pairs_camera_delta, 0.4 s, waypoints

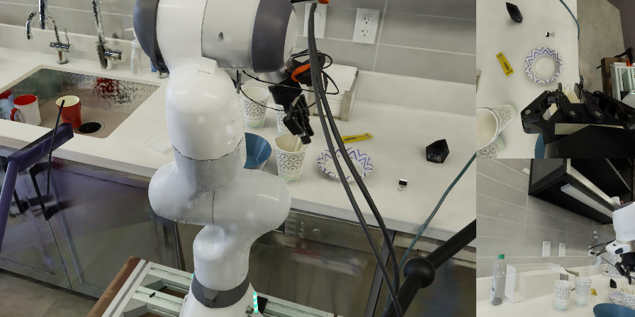R 177 -58 1180, 45 80 39, -31 55 -78, 35. Camera 790, -1 -81 -58

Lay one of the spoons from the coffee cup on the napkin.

position x=+4 y=+11 z=+1 rotation rx=+0.5 ry=+0.9 rz=+0.3 grip=+1
